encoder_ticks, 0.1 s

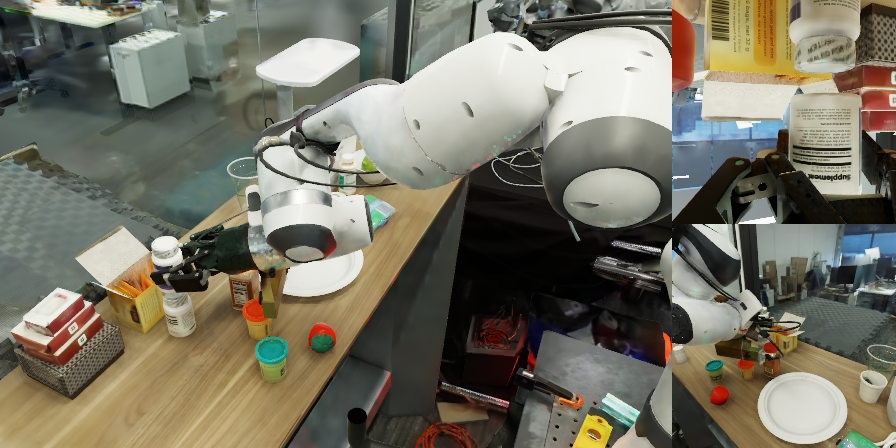R joints 39 34 -33 -107 150 146 -142, 771 147 137, 87 36 -34, -39 92 0, 47. Camera 201 630 702, 39 -72 -57, -88 -47 0
2495,2430,1675,826,3750,3712,429,47

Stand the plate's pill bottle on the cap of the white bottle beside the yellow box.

2491,2453,1677,832,3760,3696,424,7
